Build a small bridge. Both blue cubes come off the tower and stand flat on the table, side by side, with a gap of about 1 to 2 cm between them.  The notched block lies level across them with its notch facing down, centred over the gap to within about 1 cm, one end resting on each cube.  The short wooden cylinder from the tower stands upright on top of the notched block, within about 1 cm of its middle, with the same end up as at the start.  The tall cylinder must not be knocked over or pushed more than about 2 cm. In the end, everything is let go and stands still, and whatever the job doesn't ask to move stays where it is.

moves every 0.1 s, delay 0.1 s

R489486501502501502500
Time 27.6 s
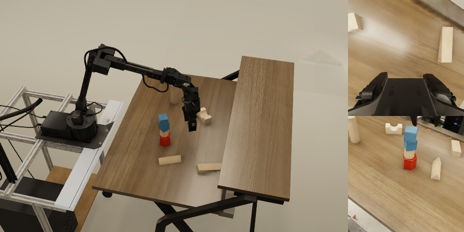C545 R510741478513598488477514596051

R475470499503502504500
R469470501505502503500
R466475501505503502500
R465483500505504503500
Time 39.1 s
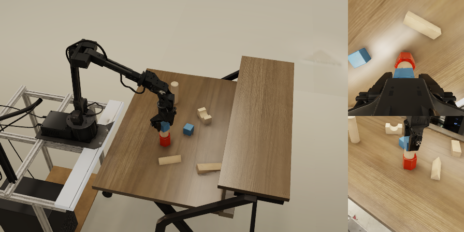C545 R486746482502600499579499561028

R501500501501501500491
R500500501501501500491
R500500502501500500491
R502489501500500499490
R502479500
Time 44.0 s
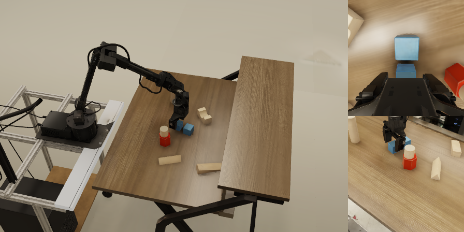C545 R499757500503600499549499587051

R515479507491508490500
R518492511490509489500
R518497512489509489500
R518497513489509489500
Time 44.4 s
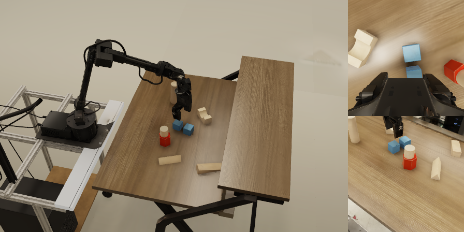C545 R505751503515597483562504578051

R515498513489509491500
R515498511489509491500
R516498512489510491500
R516499512489510491500
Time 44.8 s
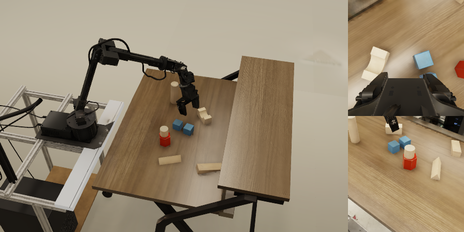C545 R511751507524591465575505566051

R515499512489510491500
R515499512489510491500
R516499512489510491500
R516500512488510490500
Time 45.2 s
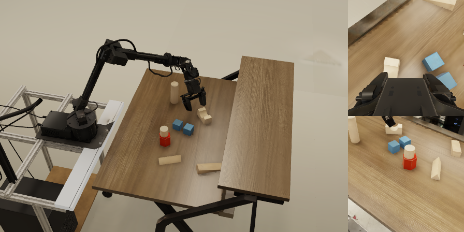C545 R517750511528581448585504552051

R514502511489508491500
R511504510492507494500
R509504508493506495500
R506502504496503497500
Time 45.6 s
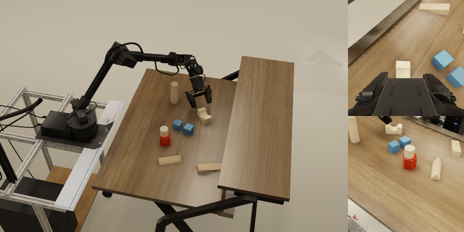C545 R522751515529571435591501541051

R502504501
R501504499
R501505499
R501506499499499500500
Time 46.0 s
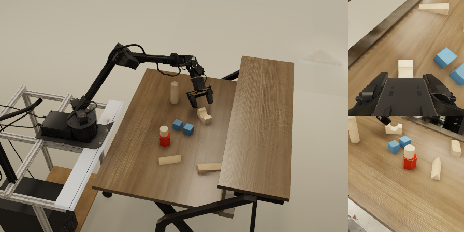C545 R522753515528570434592501540051

R500506499
R500503499
hold
hold
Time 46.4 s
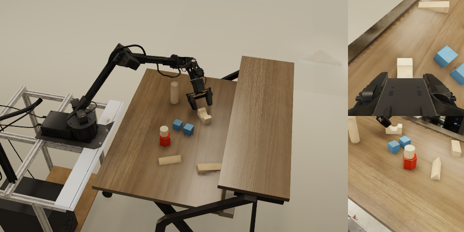C545 R522755515528570434591502540051

hold
hold
hold
hold
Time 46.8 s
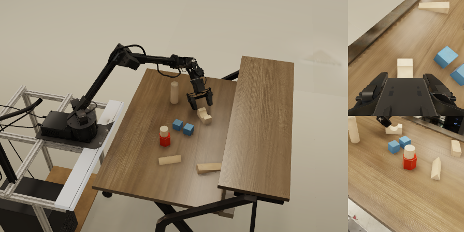C545 R522755515528569434591501541051

R501511499
R502523499
R501523500
R499516499
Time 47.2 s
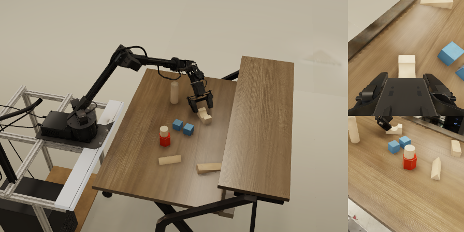C545 R522761515528569434591501541051

R500507499500500500467
R500502500500500499467
R500500500500500499480
R500500499500500500489
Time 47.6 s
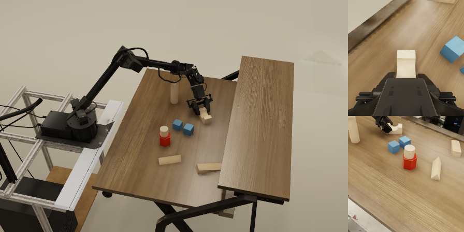C545 R523763515529569434591500541030

R500500499500500500489
R500500499500500500489
R500492501
R501483502502501500490
R496480498507499504490
R491479494511497508490
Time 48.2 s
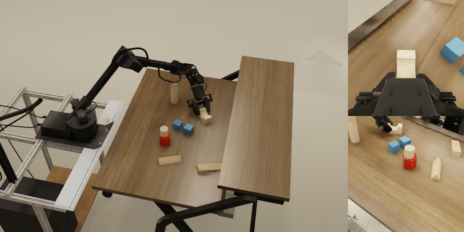C545 R522761515528571436590503543030

R488477494514497509490
R488482494514497509490
R487484496514496510490
R485485496514496511490
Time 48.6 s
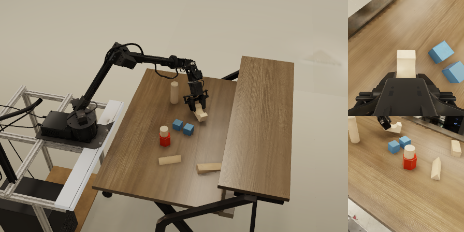C545 R516756514518585451586510550030

R486484497514496511490
R486484497515496510490
R486485497515496510490
R486485497514496511490
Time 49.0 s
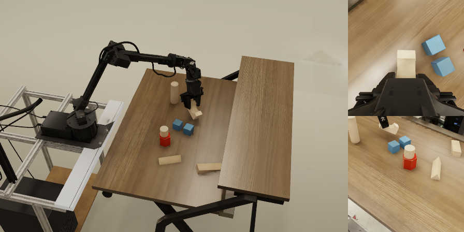C545 R510752514507595471579513560030

R486485497514496511490
R486485497514496510490
R489483498515496509490
R491481499515495509490
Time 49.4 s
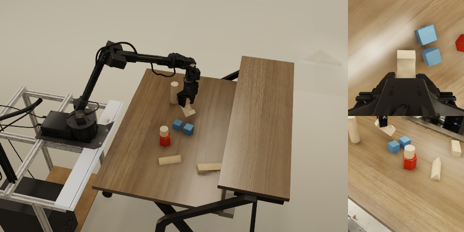C545 R504748514491599489571514569030

R490483497514496509490
R489484498515496509490
R488483498515495510490
R488483498514495509490
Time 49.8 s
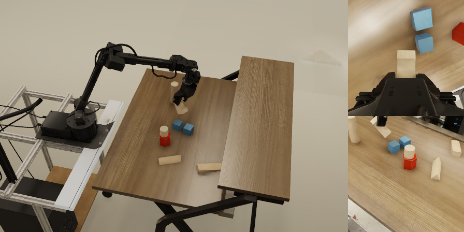C545 R498744513473596507563512577030

R488486498514495510490
R488490498515495511490
R488490498515495511490
R488489498514495511490
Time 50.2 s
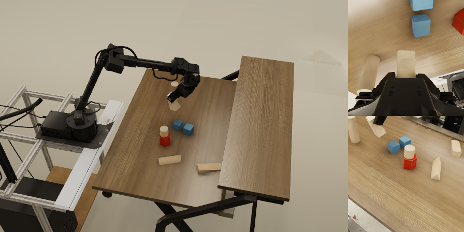C545 R493740513457588522555506584030

R486501498514495512490
R484511498515495513490
R489518498510498510490
R497520499504500505490
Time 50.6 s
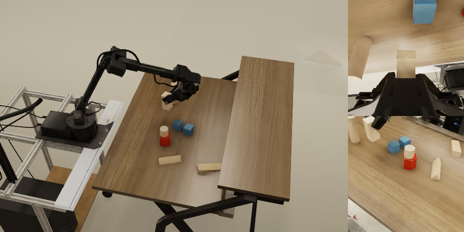C545 R487743512443576532548500588030

R500516500503500502490
R500513501503500501490
R500510501503500500490
R500507501
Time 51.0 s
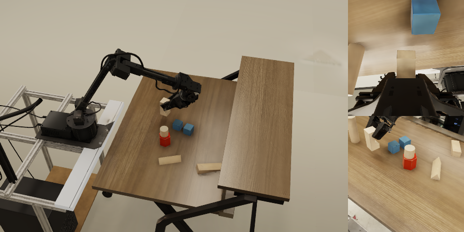C545 R487748512441574532547500588030

R500504501
R500505501
R500506501
R501507501
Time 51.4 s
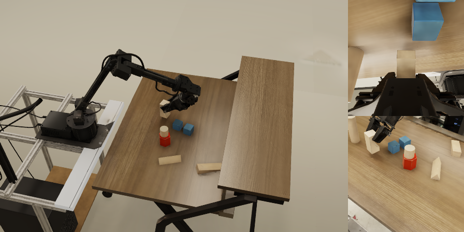C545 R487751512441574532547499588030

R501505501
R501502501
hold
hold
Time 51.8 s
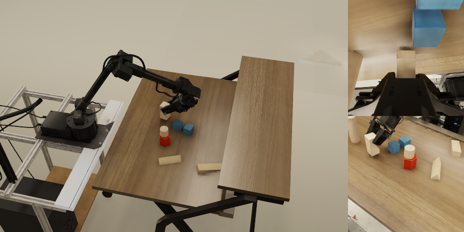C545 R487752512441574532547499588030

hold
hold
hold
hold
hold
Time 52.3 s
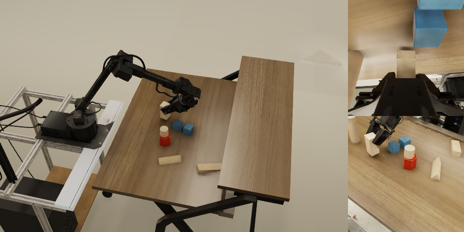C545 R487752512441573534548498588030

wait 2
R499503500
R498506500
R498505500501500501514
R499503500501500501512
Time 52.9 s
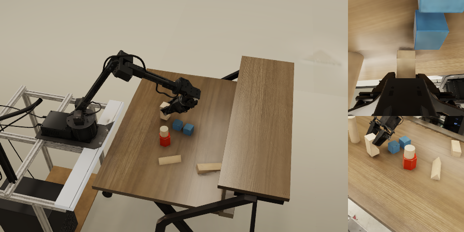C545 R487754512441573534547497588032

R500501499500501501508
hold
hold
hold
R499499502495499493511
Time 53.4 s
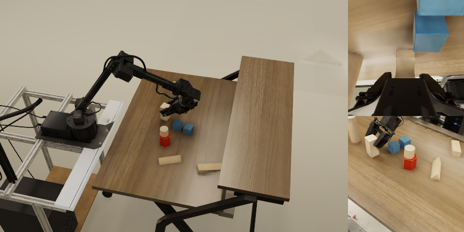C545 R487754512441573535548497588040

R499498503490499486511
R498496502490498483506
R499494502490498483500
R499496501490499484500
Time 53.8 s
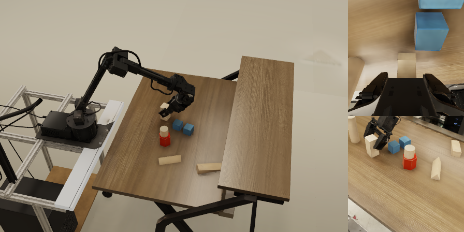C545 R487755513456586527548497588051

R499496501491498484500
R499496501491498483500
R499495501490499483500
R499495501490499483500
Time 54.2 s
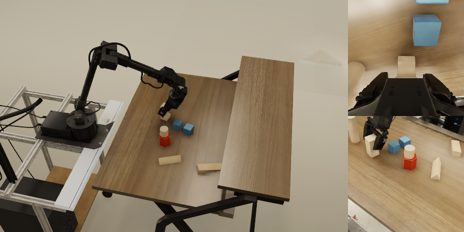C545 R486756513476596515548498587051

R499495502491498483500
R499496502491498483500
R499496502491498483500
R499495502491498484500
